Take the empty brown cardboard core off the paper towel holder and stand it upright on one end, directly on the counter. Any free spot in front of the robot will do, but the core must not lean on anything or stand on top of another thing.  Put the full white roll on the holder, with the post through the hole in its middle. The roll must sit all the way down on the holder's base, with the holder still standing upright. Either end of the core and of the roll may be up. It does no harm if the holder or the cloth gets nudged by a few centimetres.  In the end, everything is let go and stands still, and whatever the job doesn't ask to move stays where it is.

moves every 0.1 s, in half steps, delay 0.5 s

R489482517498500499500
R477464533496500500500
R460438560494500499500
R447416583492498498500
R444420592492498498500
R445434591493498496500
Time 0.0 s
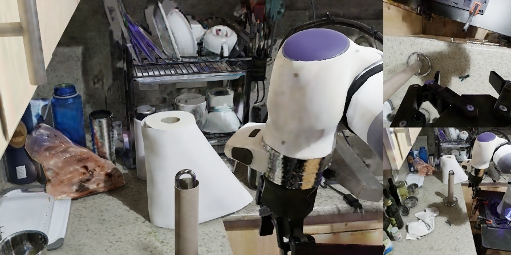C524 R531619394498598517521517404088e643519416

R447458587495496497500
R446478584496496495500
R444490583497496494500
R441494586497496494500
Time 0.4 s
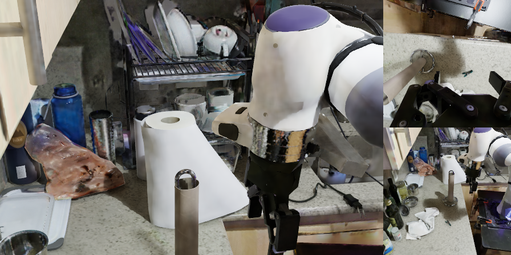C524 R526612401498599513520513403088e642519416

R436496586496496495500
R431496587495496497500
R428496588497496498500
R431496587497496498500
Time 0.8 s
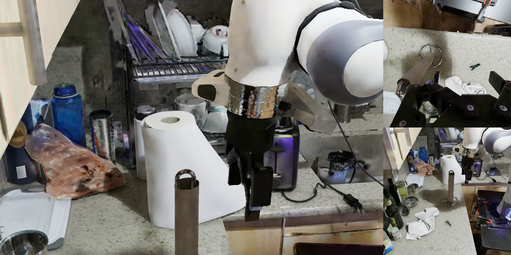C524 R519606413497600508520509402088e639517417

R445496566
R449496559498496499500
R453496552
R456494551
